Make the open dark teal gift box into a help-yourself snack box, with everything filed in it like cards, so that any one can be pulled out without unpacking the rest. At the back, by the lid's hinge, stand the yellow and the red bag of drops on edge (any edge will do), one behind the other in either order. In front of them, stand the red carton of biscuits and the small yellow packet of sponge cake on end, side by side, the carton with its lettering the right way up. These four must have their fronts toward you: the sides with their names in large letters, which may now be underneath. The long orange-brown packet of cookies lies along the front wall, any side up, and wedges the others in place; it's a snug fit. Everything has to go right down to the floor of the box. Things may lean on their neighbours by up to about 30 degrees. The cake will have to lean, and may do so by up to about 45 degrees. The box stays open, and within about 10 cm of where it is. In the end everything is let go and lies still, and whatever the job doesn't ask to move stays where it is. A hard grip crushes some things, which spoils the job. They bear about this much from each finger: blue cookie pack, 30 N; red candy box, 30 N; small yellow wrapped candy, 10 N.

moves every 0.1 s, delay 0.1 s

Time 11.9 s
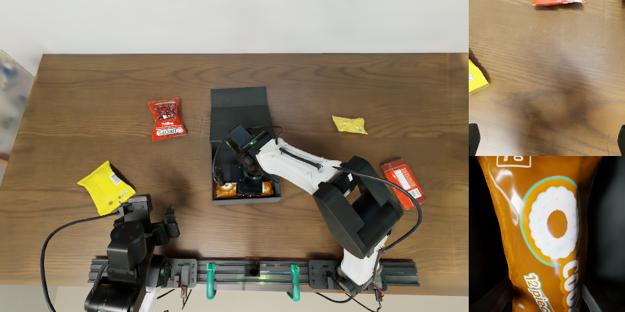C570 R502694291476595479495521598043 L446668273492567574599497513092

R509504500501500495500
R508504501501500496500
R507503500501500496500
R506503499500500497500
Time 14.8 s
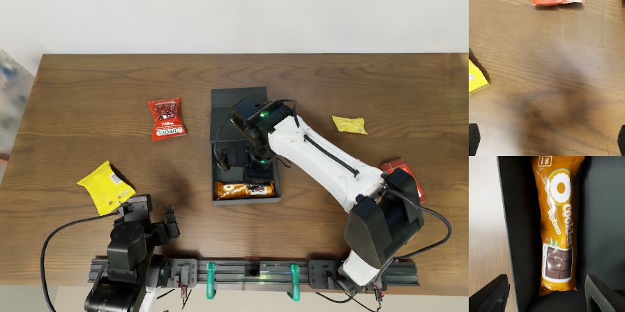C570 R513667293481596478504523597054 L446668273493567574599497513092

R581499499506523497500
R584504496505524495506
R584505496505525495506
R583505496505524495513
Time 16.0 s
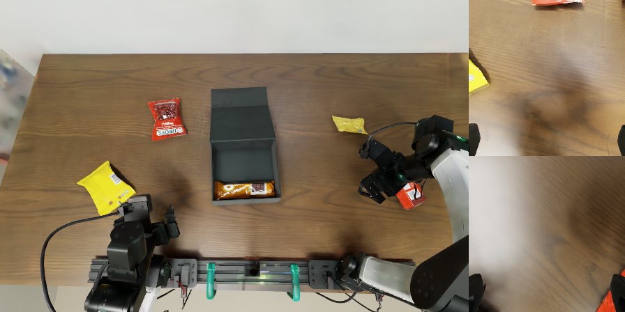C570 R596673291488599504582507557091 L446668273493567574599497513092

R582507494503520494500
R573503498503517493500
R562501498503514494500
R543500499503509495500
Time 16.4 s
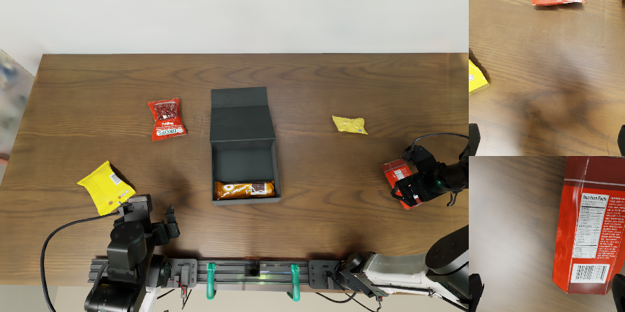C570 R620677289494600507593503537091 L446668273493567574599497513092

R532498499503506496500
R518497500502503497500
R512496501502501497500
R508496501502500497500
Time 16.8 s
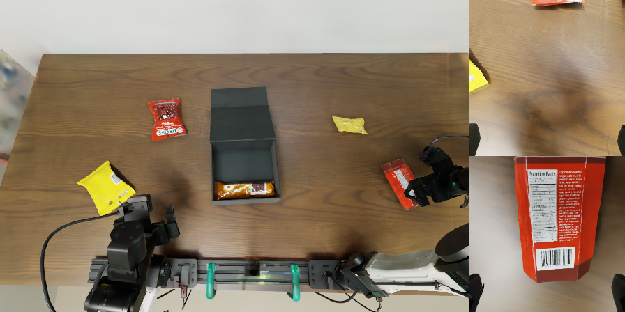C570 R626677288495600508595502532091 L446668273493567574599497513092

R508496501502500497500
R508496501501500497500
R508496501501500497500
R507497501
R504498500
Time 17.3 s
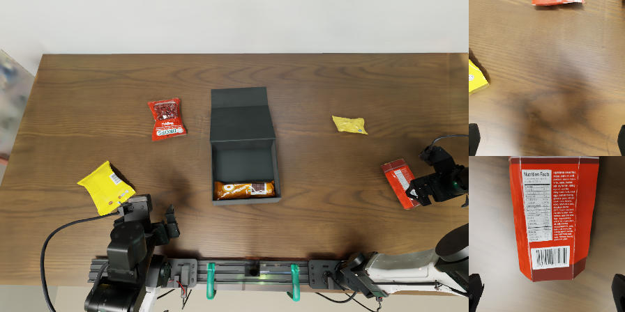C570 R627677289497600509595500532091 L446668273493567574599497513092

R502499500
hold
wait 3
R500511502
R499523505
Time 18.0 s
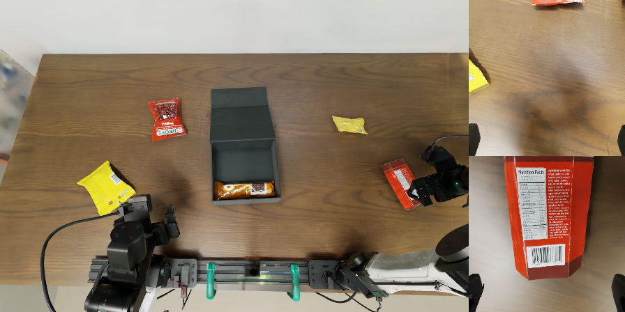C570 R629677290499599511595497532091 L446668273493567574599497513092

R495534502499499502500
R487542497496499505500
R484540494496499506500
R485536494496500505500
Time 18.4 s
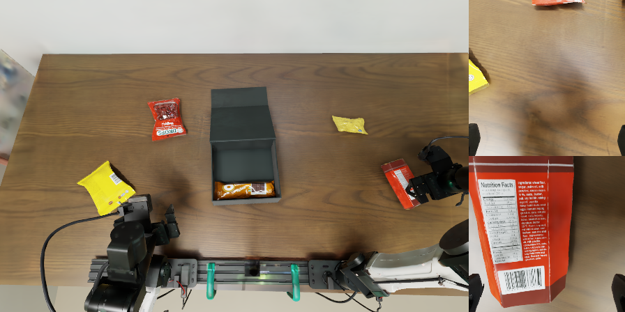C570 R632685292502599513595494532091 L446668273493567574599497513092

R484534495496500505500
R484534495496500505500
R485529495496500505500
R485523494496500505500
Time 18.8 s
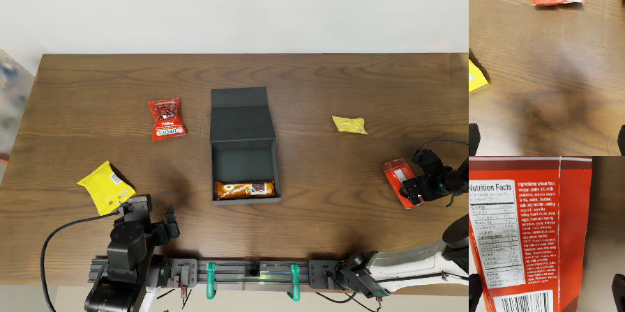C570 R631692293501599513594495533091 L446668273493567574599497513092

R485516493496500504500
R486511494497500503500
R485511494497500504500
R485510494497500504500
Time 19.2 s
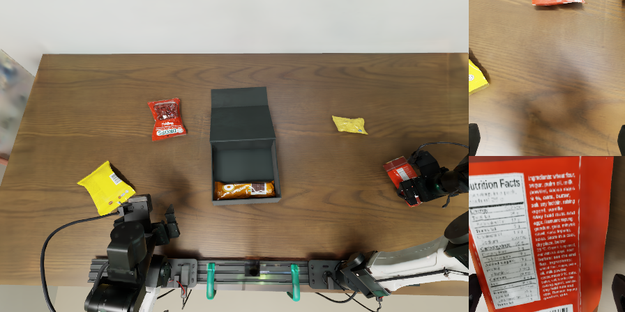C570 R631694292500599512594496533091 L446668273493567574599497513092

R488508496498500503495
R492505498498501502495
R495503499499501502493
R498502499500500501493
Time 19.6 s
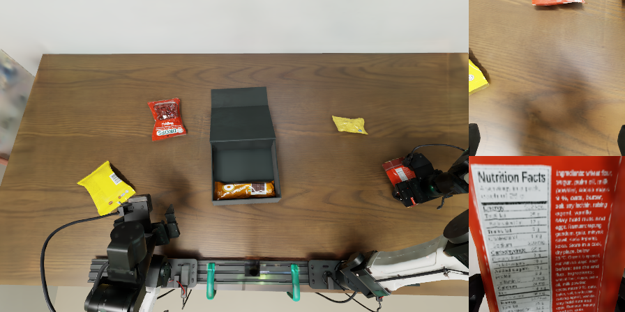C570 R628696291498599510595498532085 L446668273493567574599497513092

R499501499500500501493
R499501499500500501493
R500500500500500500493
R500499500500500500493
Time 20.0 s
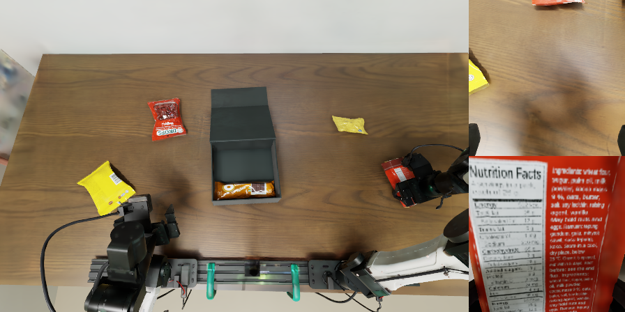C570 R628696291498600510595499532076 L446668273493567574599497513092

R500499500500500500493
R500500500500500500493
R500499500500500500493
R500499500500500500493
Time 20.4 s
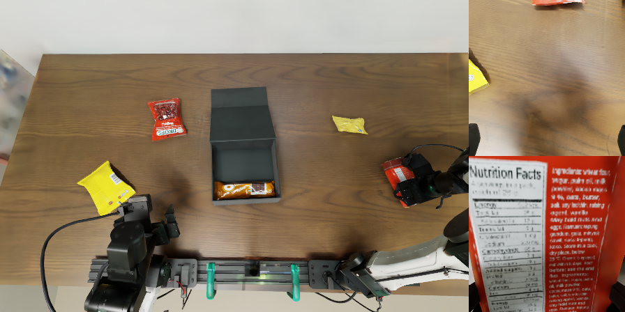C570 R628696291498600510595499532072 L446668273493567574599497513092

R500490500500500500495
R501480501501500500506
R502469502
R507460506503500497500
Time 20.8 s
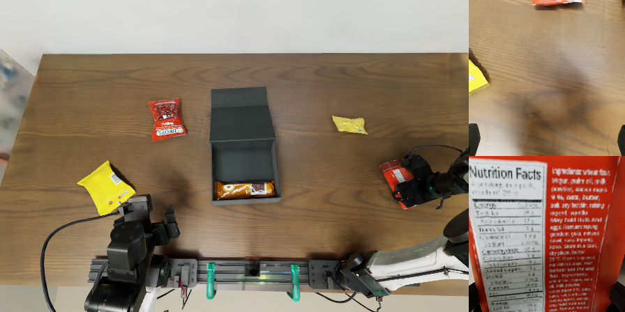C570 R625695288493600505595505532071 L446668273493567574599497513092

R512446511506500494500
R515437514507500493500
R514450513507500493500
R514467513507500493500
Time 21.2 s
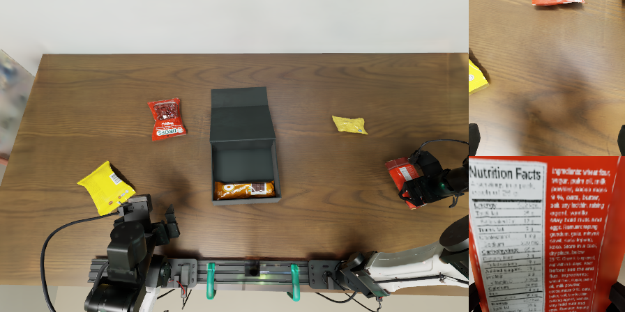C570 R626682289494600506595504532071 L446668273493567574599497513092

R509481508505500495500
R508484506504500496500
R508484507505500496500
R508484507505500496500
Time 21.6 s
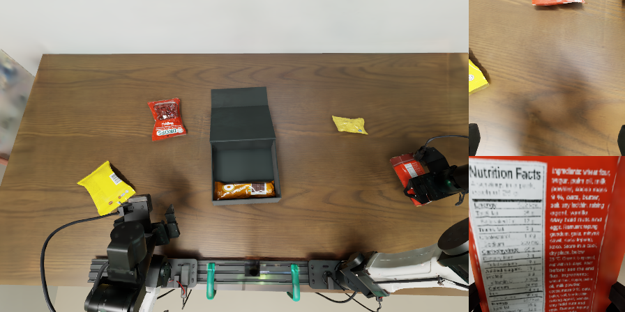C570 R626681290495600506595503532071 L446668273493567574599497513092

R507486507504500496500
R505489505503499497500
R502495503
hold
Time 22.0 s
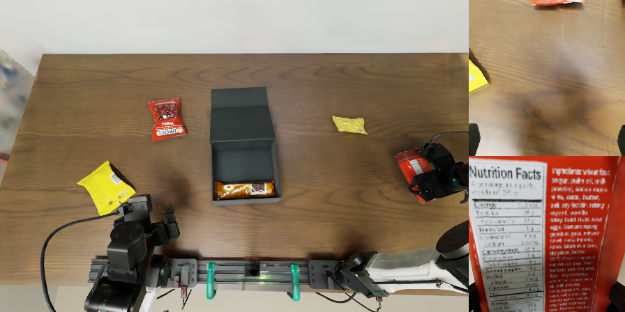C570 R628677291498600510595499532071 L446668273493567574599497513092

hold
hold
R485496500503495504500 L512492510503506496500
R469493500505490508500 L524485520505512492500
R447488500509484513500 L541475531508521487500
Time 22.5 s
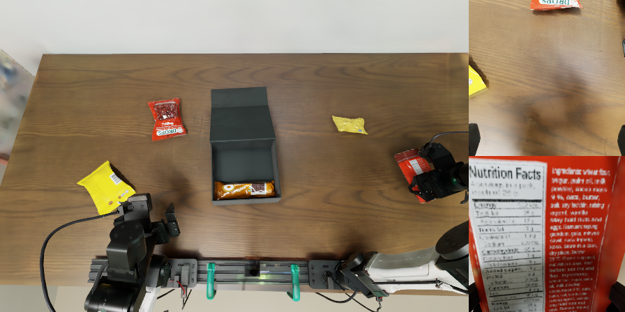C570 R626675291496599512594500535071 L448665277497563578599493510092

R428489499510478518500 L554469536510528485500
R417490500512474522500 L563463535512535484500
R415489501513473524500 L568460531513538484500
R415488501514473524500 L570458523514542484500
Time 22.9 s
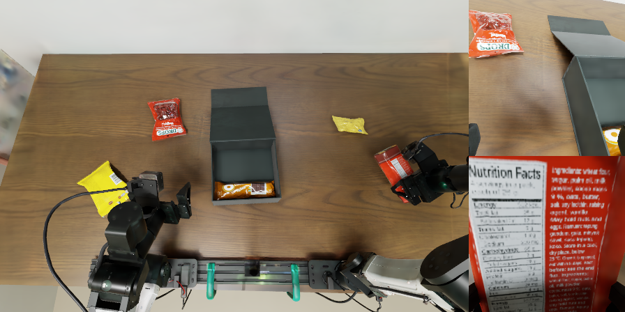C570 R604669291475595519582510556071 L463654291528548583596478480092

R414487501514473524500 L571456517516544485500
R414486500514474525500 L567457507517546487500
R414486498513474526500 L564458499518547488500
R415485497512475526500 L557463490520548490500
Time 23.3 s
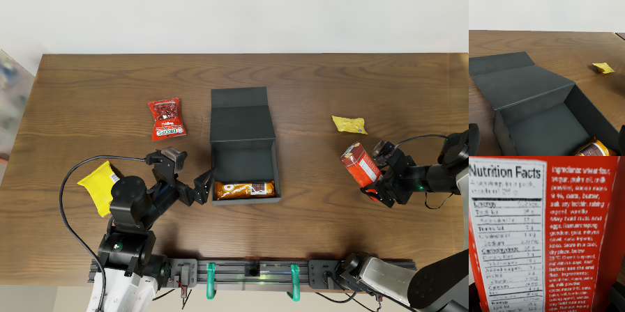C570 R578663291450584520559516579071 L482642299566526570575473439092

R415484496512476526500 L552467483520548491500
R416482495511476526500 L545476475521548493500
R417481495511477527500 L538482469521548495500
R418481495510477527500 L528491467518542497500
